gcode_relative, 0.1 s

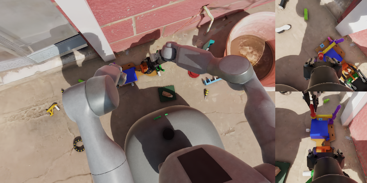R 506 3 29, 1 50 -86, 100 -1 0, 60. L 459 170 106, 0 0 -100, 76 -65 0, 35. Camera 312 99 1142, 5 -2 -100, -32 -95 0

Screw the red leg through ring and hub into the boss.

T1 G91 G1 X0.0 Y0.0 Z0.0 A0.0 B0.0 C0.0 S18.8
T2 G91 G1 X0.0 Y-1.3 Z-0.2 A-0.3 B-0.1 C11.5 S35.9
